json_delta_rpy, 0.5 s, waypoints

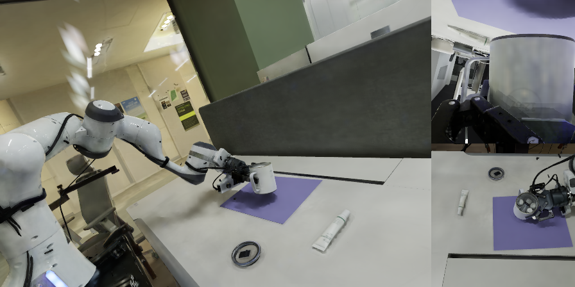R 651 -77 91, 13 -94 -32, 95 20 -22, 85. Camera 169 -671 429, 49 85 -19, 76 -53 -39

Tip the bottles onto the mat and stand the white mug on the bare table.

{"arm": {"position": {"x": -44.7, "y": 33.7, "z": 11.4}, "rotation": {"roll": -2.0, "pitch": 20.0, "yaw": -2.8}, "grip": 0.50}}
